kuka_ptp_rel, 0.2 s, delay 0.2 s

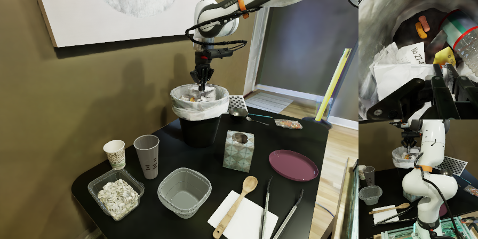R joints -23 35 24 -83 -13 113 11, 702 -49 299, -1 3 -100, 15 99 3, 9. Camera 207 601 566, 62 -62 -47, -72 -70 -3

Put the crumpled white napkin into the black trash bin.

PTP_REL {A1 -0.02, A2 0.25, A3 -0.05, A4 0.05, A5 -0.01, A6 0.05, A7 -0.04}
GRIP(27.9)
